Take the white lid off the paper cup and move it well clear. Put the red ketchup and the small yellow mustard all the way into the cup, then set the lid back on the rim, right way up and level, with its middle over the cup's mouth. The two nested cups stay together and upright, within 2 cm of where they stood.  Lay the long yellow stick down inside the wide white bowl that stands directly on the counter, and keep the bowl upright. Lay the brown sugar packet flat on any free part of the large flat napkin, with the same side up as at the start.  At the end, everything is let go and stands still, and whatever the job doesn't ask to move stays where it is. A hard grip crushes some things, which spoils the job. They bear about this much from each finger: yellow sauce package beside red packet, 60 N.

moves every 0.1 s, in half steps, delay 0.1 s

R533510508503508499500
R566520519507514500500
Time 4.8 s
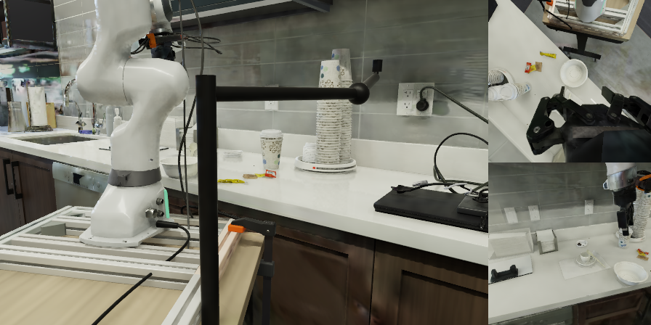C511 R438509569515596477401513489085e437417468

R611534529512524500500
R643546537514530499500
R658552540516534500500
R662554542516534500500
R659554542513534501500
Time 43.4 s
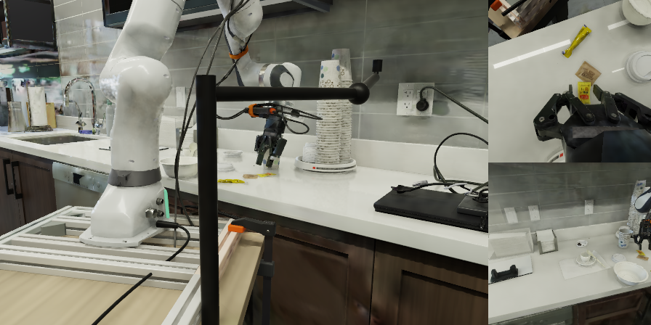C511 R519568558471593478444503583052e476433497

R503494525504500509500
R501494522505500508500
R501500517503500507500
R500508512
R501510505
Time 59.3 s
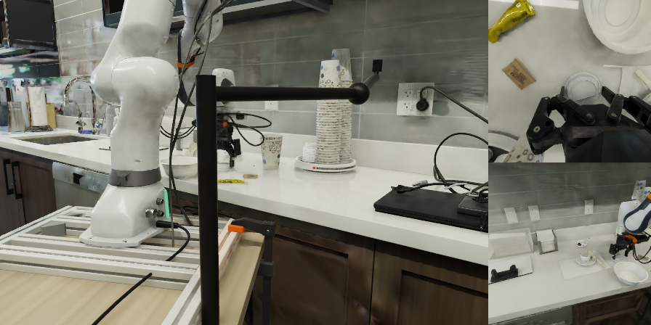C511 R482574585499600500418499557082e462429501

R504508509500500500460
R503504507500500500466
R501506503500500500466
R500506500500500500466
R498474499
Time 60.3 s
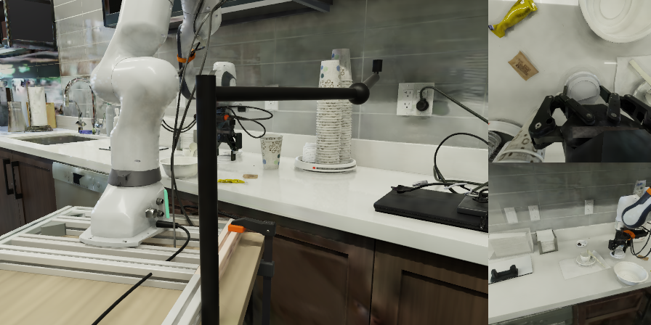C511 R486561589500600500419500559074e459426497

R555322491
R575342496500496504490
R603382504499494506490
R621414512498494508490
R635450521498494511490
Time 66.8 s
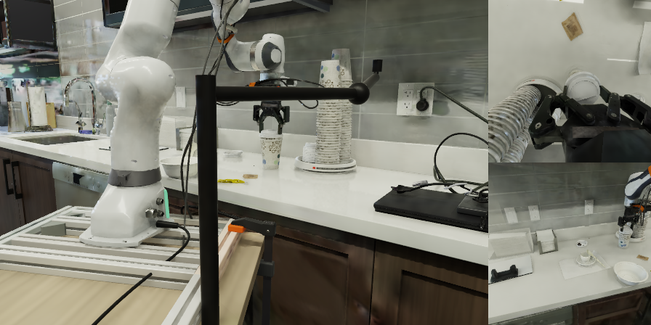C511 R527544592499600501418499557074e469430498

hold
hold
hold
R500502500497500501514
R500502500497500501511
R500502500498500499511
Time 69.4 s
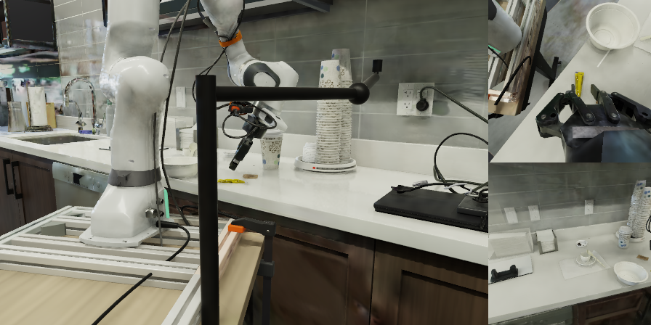C511 R492565535449586503504500600040e460421481

R494504499499512497500
R496498500501510498500
R496498500502508497500
R494498499502506497500
R495498497
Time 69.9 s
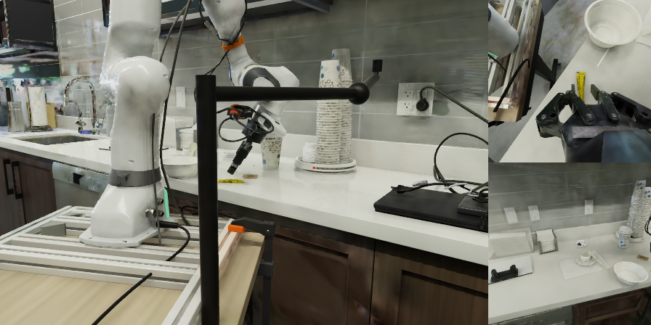C511 R492566536449586504509500600040e461422482

R493496496
R495494497
R498496499
hold
hold
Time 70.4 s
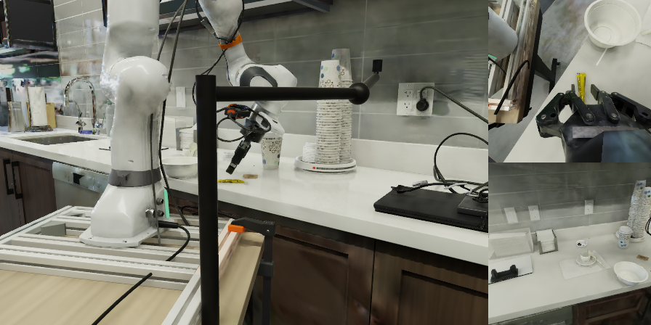C511 R491566535450586505510499600040e459421481

hold
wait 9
R499516502499502502500
R499530506
R498538508500504500500
R496542507
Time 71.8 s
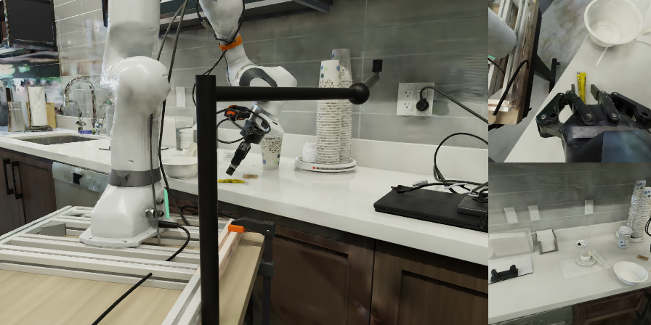C511 R491568535450586506511500599040e461422482

R497536505
R496528502
R498516503
R498508503
R500502504
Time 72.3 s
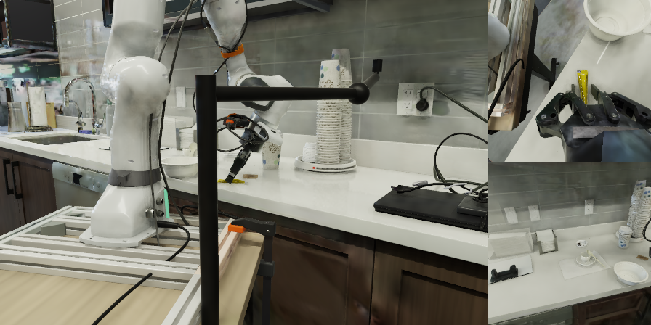C511 R491574535450586506513501599040e464423485

R500500504
R500500504
R500500504
R500500504502498501492
R501500503502498501492
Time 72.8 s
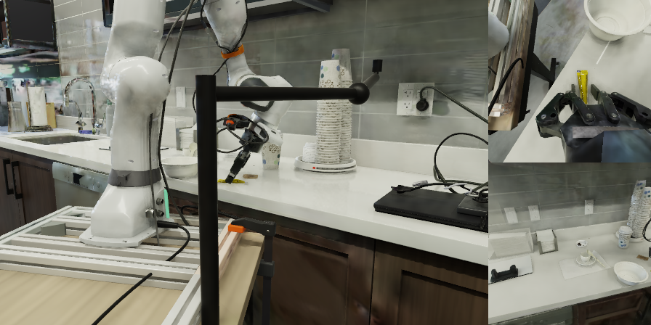C511 R491574536450586506512500599038e464424485

R502500501500498500485
R502502501500500500492
R503502499500500500485
R503502499500500500492
R503502499500500500478
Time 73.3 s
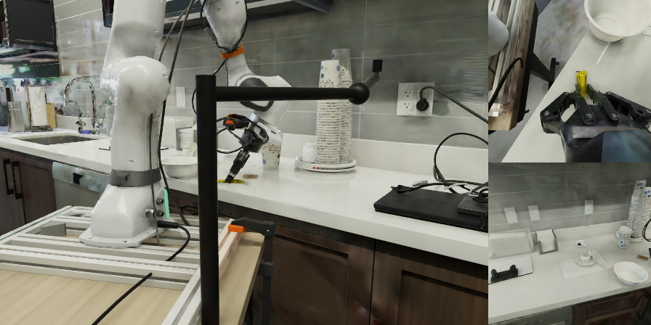C511 R490574536450586506511500599020e464424485

R503502499500500500481
R503476499500500500481
R503450499500500500481
R497414501
R489382498
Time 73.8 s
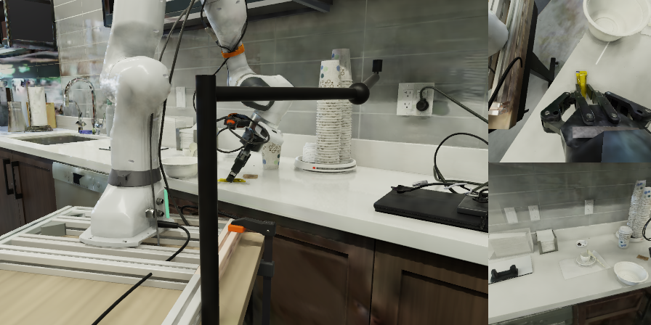C511 R491571537450586507511499599020e462423483

R459362510
R429352520
R392372535493498496490
R365394545493498496490
R346428550493500496490
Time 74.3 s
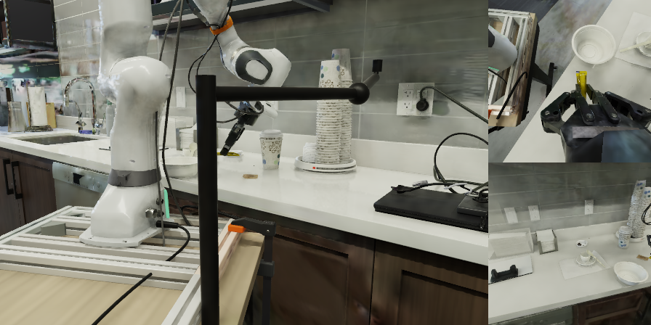C511 R481549546449585508509497600020e449418475

R341452551492502498490
R342486549492502498490
R351510550494504499490
R384552537495504497490
R416582524496504495490
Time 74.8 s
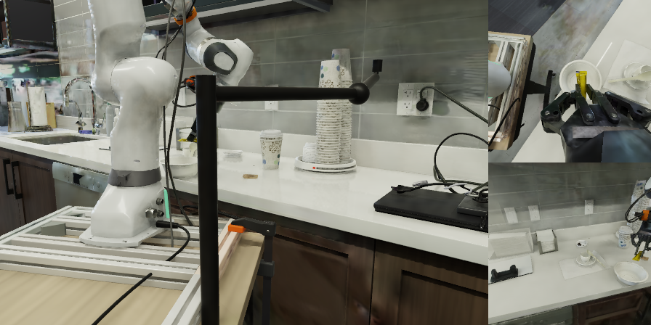C511 R453545560448585506507497600020e440417472

R456590506495504497490
R481586496494506499490
R495572492494504499490
R498562492
R497556493
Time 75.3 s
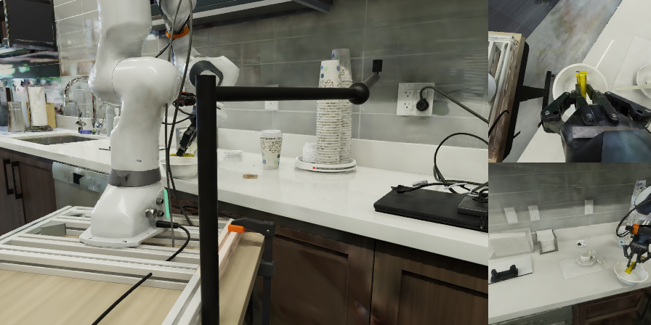C511 R448559561449586505509499600020e444419480

R493554496
R493538496
R491524495
R492510498
R493500500
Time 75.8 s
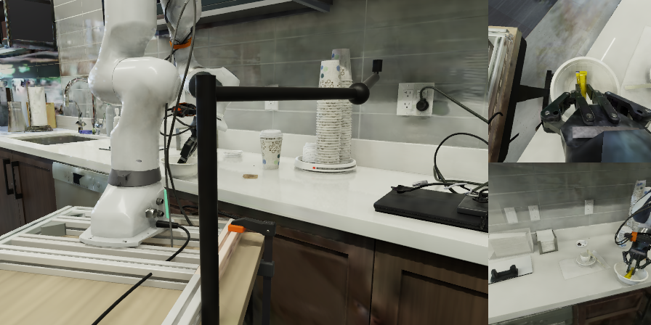C511 R448566561449586505510500600020e448420485

R493498500
R493498500
R496498500
R499498497
R500498496
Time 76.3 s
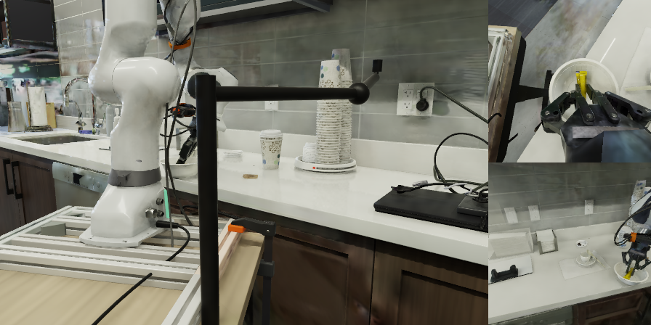C511 R447566561450586505509500600020e448420486

R503498495
R503498495
R503498495
R500498496
R499498495
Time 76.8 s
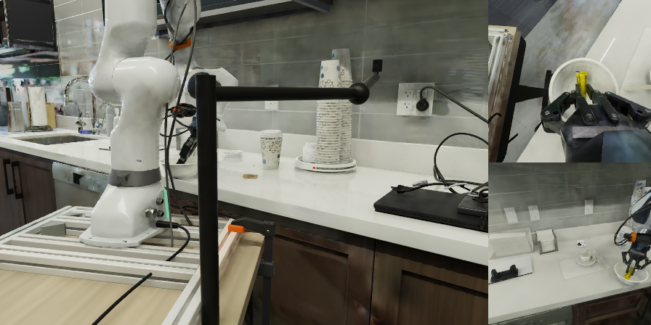C511 R447566561450586505509500600020e448420486

R499498495
R498498496
hold
hold
hold
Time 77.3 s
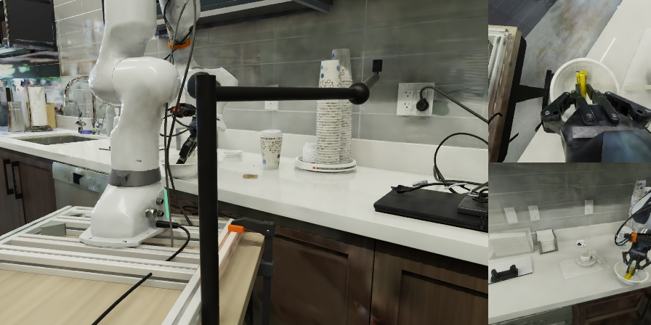C511 R447566561450586505509500600020e447420485

hold
hold
hold
R500500500499500502516
R500500500499500502516
R500500500499500502516
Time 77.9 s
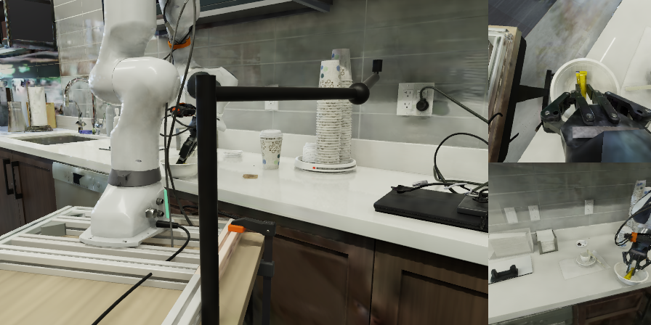C511 R447566560450587505509500600027e447420485

R500500500499500502509
R500474500
R500450500
R502420501
R506400501
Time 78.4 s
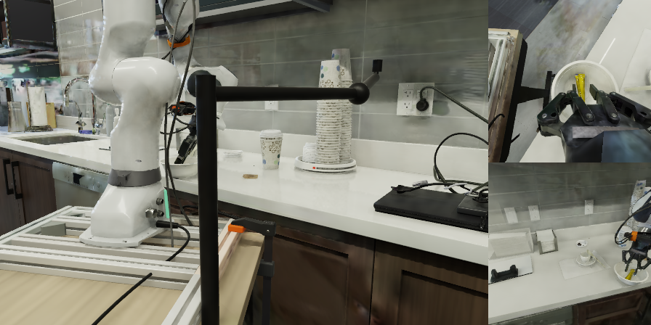C511 R446562561449586505510500599036e446419482

R554422495501498498509
R601450488501498498509
R641492483500498500515
R662524483498498503509
R667548486497494505516
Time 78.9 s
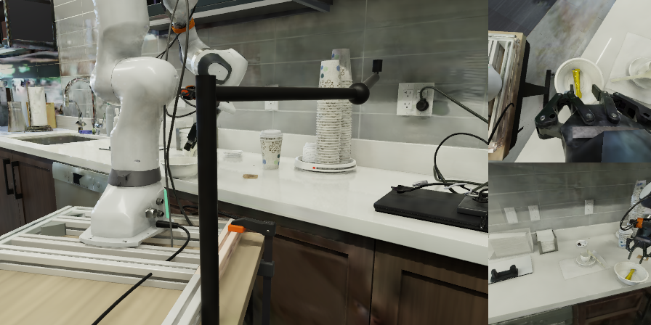C511 R461552559450586508513498599053e445418477

R668562492497492505510
R666572495498492508517
R667574498498490508509
R668576496498490508517
R671576496497490505509
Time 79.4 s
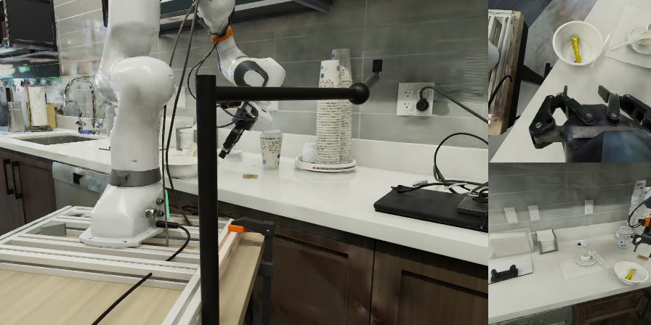C511 R490560557449585508513498599074e460423486

R625560498497490505508
R577544500498490503500
R537530501496490502500
R517518499497490501500
R512512496497490501500
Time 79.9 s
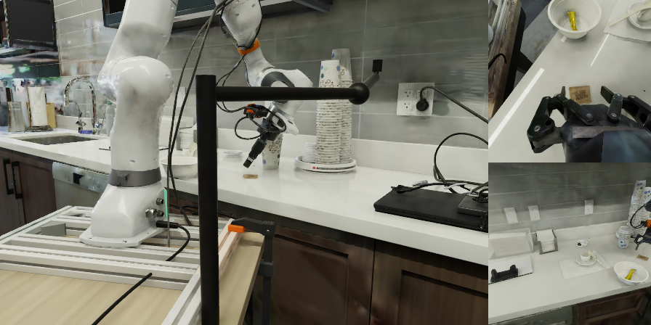C511 R504566557447584509514499599082e472429493

R510510495497490501500
R509512496497492501500
R509512496
R507510497
R504506498
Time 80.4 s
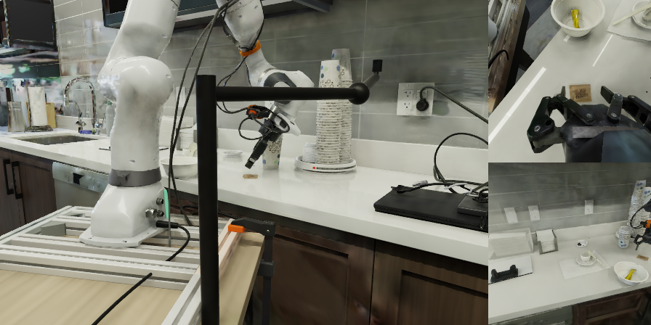C511 R505568557446584505509500600082e474430494

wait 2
R498494499
R498496499
R498496499
R498496499
R498496499
R498496499
R498496499
R498496499
R498496499
R497496498
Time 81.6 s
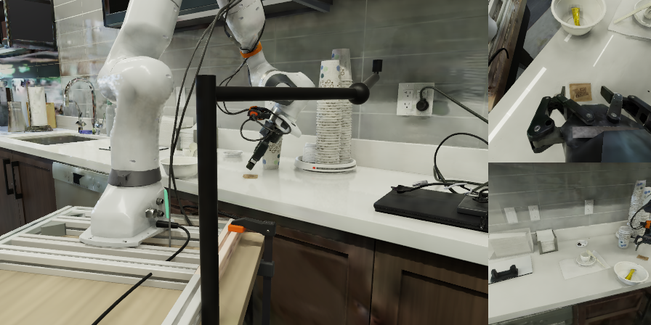C511 R506568557446584505509500600082e474431494

R497498498
hold
R497502498
R497502498
hold
hold
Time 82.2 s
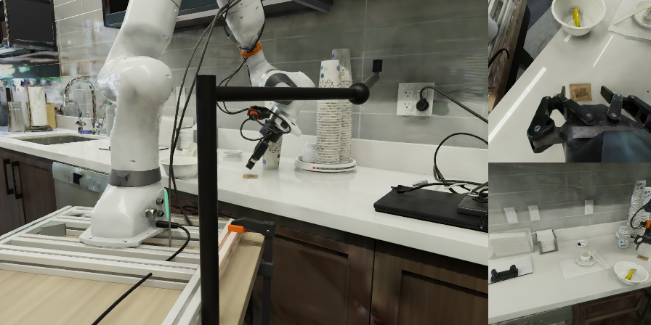C511 R505568556446584505509500600082e474431494

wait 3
R500514500501498498500
R500528500501496498500
R500538500
R503546502501494498500
R505546503501494498500
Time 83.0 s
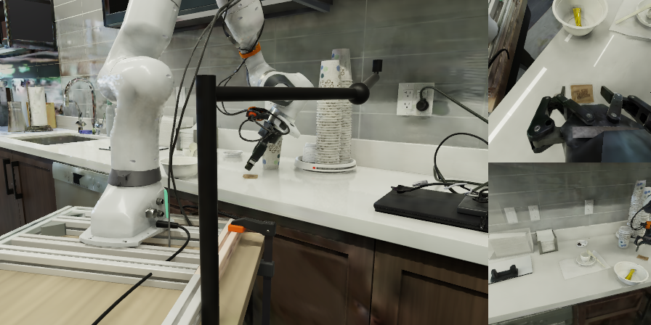C511 R504569556446584504509501600082e474431495

R507544504501494498500
R509538505
R510532506
R510526506
R512520507
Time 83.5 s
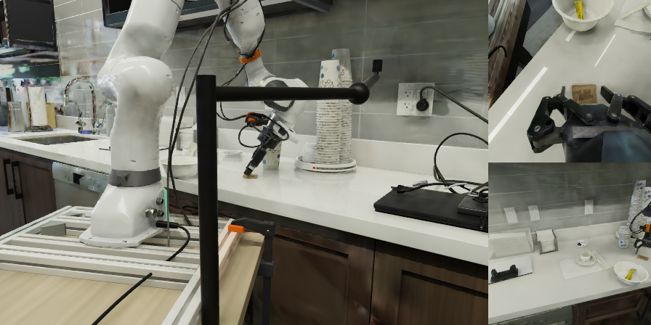C511 R504573555446584503508501600082e476433496

R511518509
R511518509
R511518509
R509516508
R508512507502498501492
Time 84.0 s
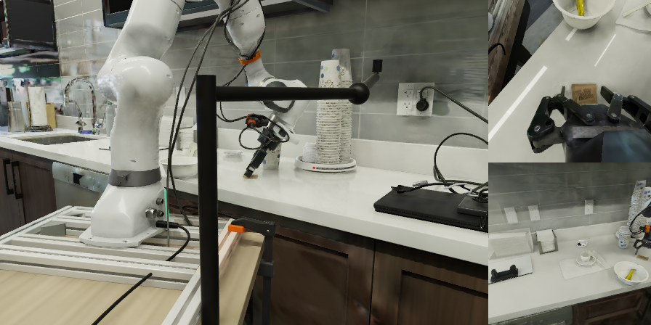C511 R504575556447585503507500600082e476433497

R506508506502498501492
R505502503500500500486
R500502500500500500492
R499502497499500502485
R495506492499502502492
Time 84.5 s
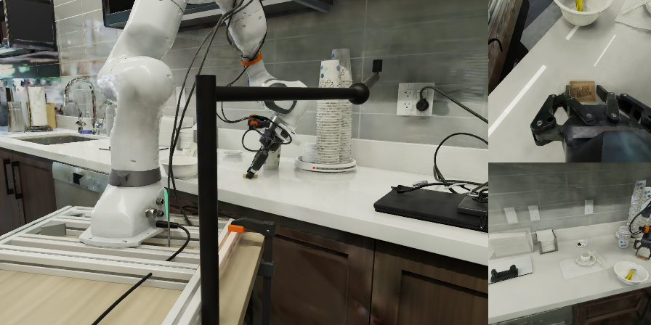C511 R506575557447585504505499600064e477434498

R494508494499502502460
R494508494499502502460
R493480496499502502460
R493452496497504501460
R471412513498510499490
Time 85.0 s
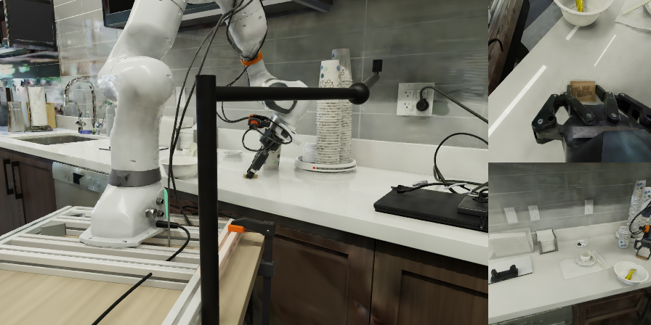C511 R506575557447585504505499600060e476433497

R451372531498516499490
R415360559499520497490
R382366579499522497490
R355392590500524500490
R344416593500526500490
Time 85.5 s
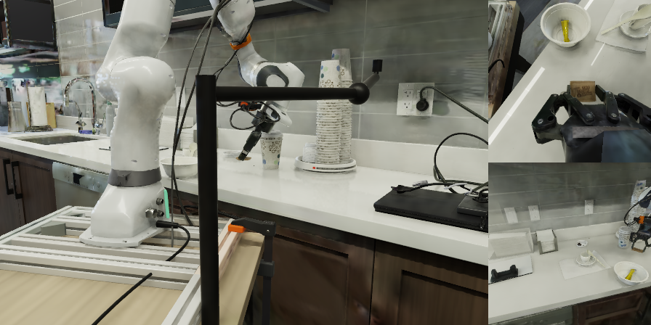C511 R495557569449585507513500599060e467427493

R345440594500528500490
R353454593501530498490
R357460594501530498490
R360460596500530500490
R362458597502530501490
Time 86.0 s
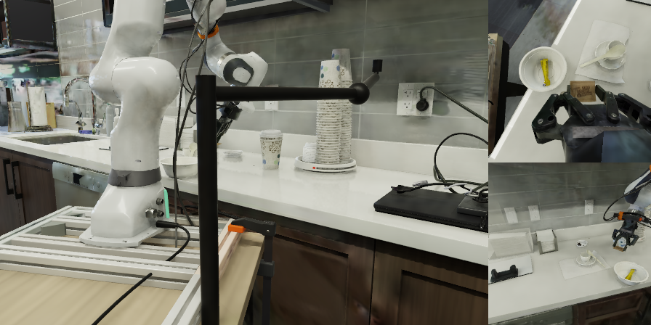C511 R467550589451586513526500596060e456424493

R364458598502530501490
R365456600502530501490
R366456606501530503490
R366464610502528504490
R364478617503528507490
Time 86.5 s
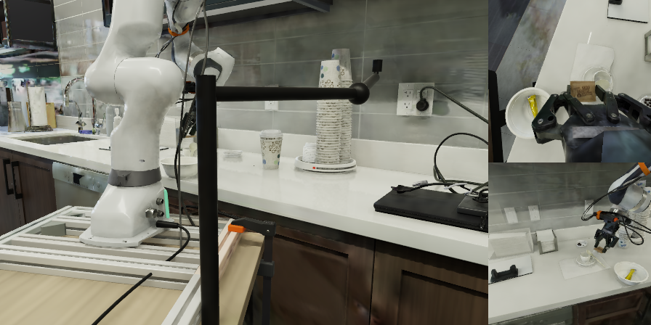C511 R442545608455587520540499592060e450425498

R370512615502528508490
R372540615501528510490
R396584599499528509490
R415616587499528509490
R447624561501526510490
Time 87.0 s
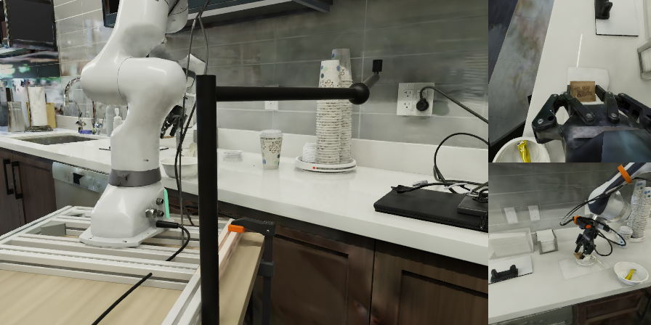C511 R420554624458586527552498586060e448431510

R469618544501524510490
R486588531502518508490
R494560525503512507490
R494524522504506505490
R493500519504504505490
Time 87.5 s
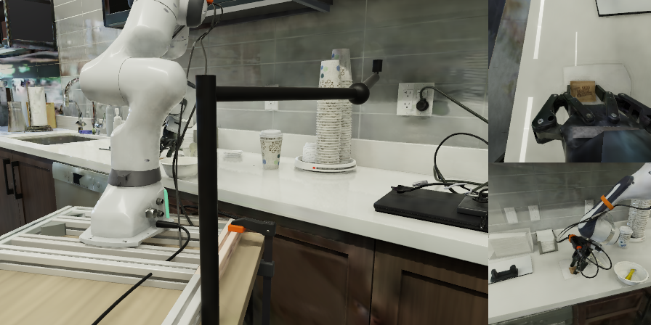C511 R417574628459586530559500581060e449442523

R493488515504504505490
R494488510502504504490
R495488509502504504490
R495488509
R496488507
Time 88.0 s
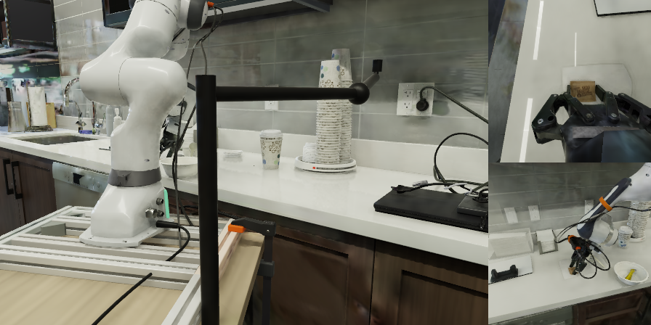C511 R416574629458585531560500580060e450443524

R497490505
R499494502
R500496500
hold
hold
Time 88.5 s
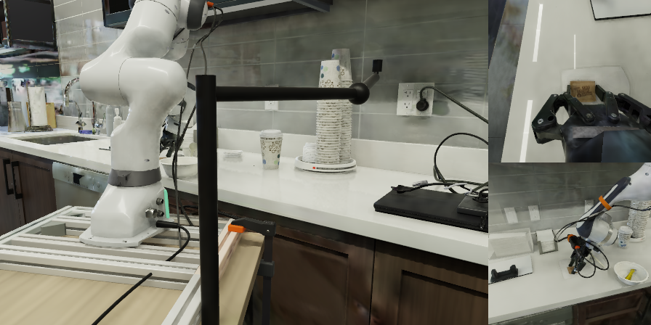C511 R416573630458585532561500579060e449443524

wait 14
R500500496
R500500496500500500516
R500502496500500500516
R500502496500500500516
R500502496500500500510
R499468497
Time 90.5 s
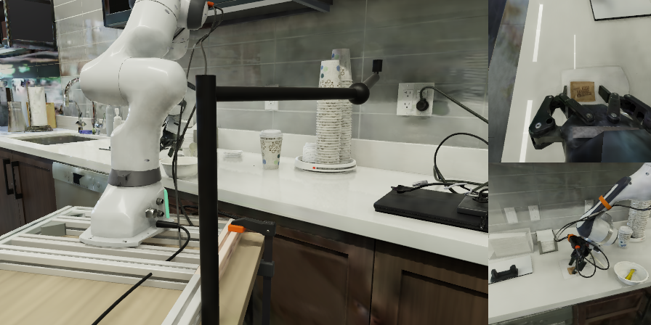C511 R416573630458585532561500580076e449442523

R501434498
R501382498500500500509
R499342495497500501509
R502372489496500500507
R503420483495500497500
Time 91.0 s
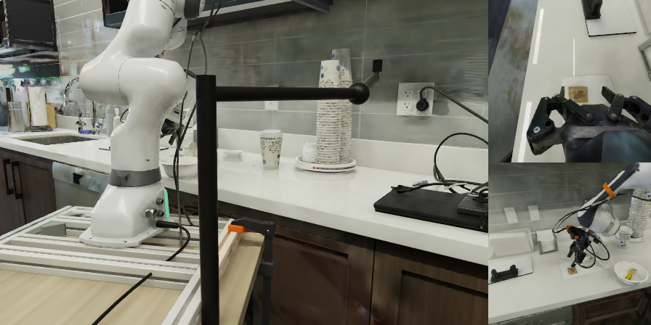C511 R415554633456583535560498580085e448436517

R505472480493502496500
R504508481490500497500
R504518489490500497500
R503516495492500498500
R502508501
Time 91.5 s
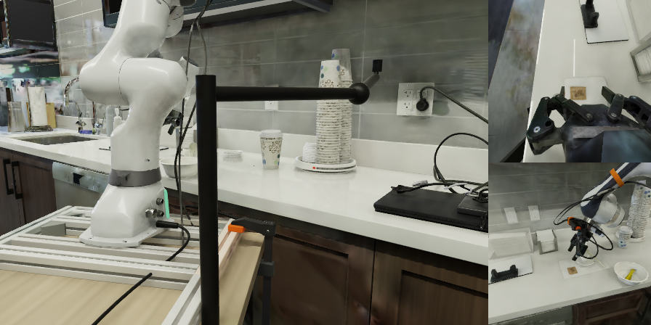C511 R416550629457584533560499580085e446432511

R500504504
R499502506
R498500508
R498500508
R499500509
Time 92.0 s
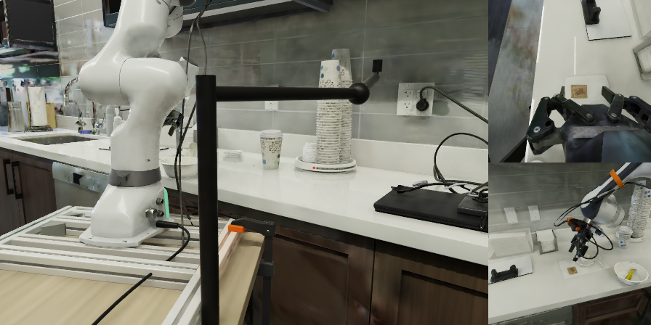C511 R416551629458585532560500580085e445432512

R499500509
R499500506
hold
hold
hold
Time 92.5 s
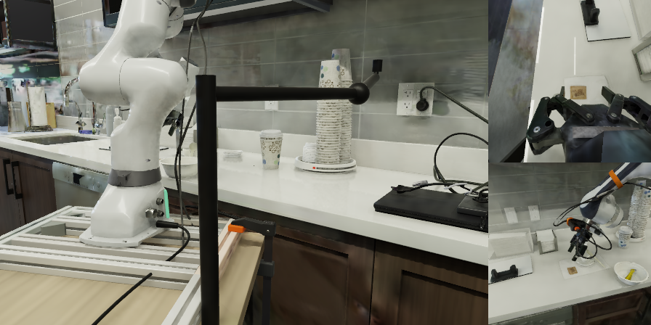C511 R416551630457585532560500580085e446432512

hold
hold
hold
hold
hold
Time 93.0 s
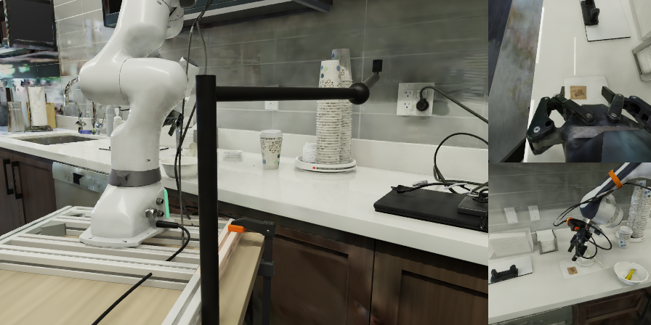C511 R416551630457585532560500580085e446432512

hold
hold
hold
hold
hold
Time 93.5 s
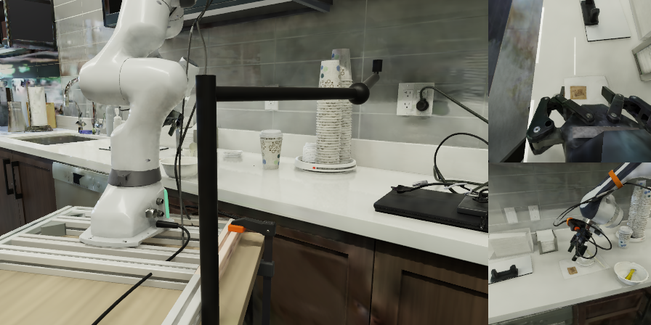C511 R416551630457585532560500580085e446432512

hold
hold
hold
hold
hold
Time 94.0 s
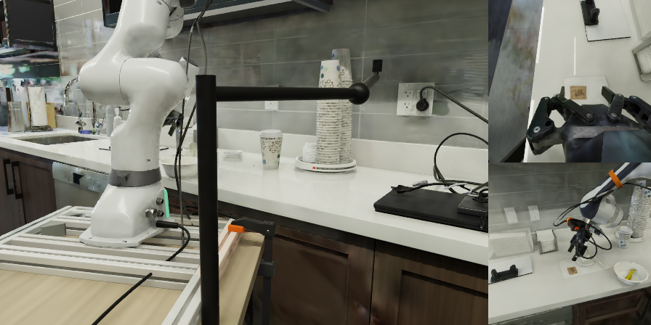C511 R416551630457585532560500580085e446432512

done
